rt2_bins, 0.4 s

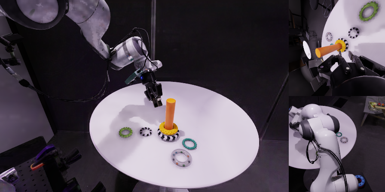R 652 -89 126, -13 -61 -78, 15 77 -62, 31. Camera 189 -485 507, 60 64 -48, 72 -69 -1

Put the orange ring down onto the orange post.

1 128 128 128 128 128 128 160
